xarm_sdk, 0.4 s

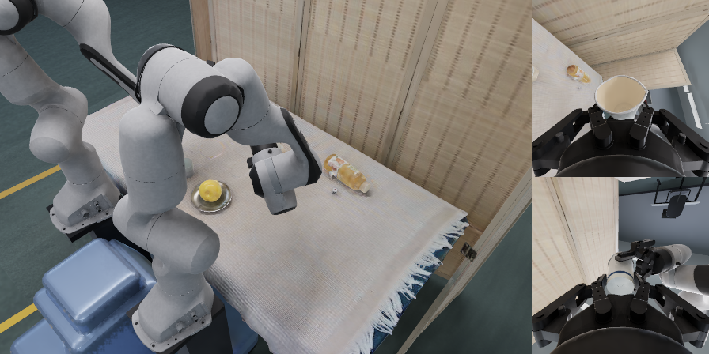R 443 -43 321, 42 83 36, -90 44 2, 55. L 454 -14 327, 50 -86 -12, -9 -19 98, 64. Camera -188 -752 1057, 47 48 -74, 72 -70 0
right.set_servo_cartesian([443.4, -43.0, 320.5, 2.5, 68.8, 66.0])
right.set_gripper_position(552)
left.set_servo_cartesian([454.1, -14.5, 326.5, 97.2, -9.9, 28.8])
left.set_gripper_position(640)

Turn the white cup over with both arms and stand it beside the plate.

right.set_servo_cartesian([450.3, -43.4, 316.8, 0.0, 60.4, 63.8])
right.set_gripper_position(554)
left.set_servo_cartesian([457.9, -10.5, 337.5, 103.9, -19.2, 26.4])
left.set_gripper_position(643)
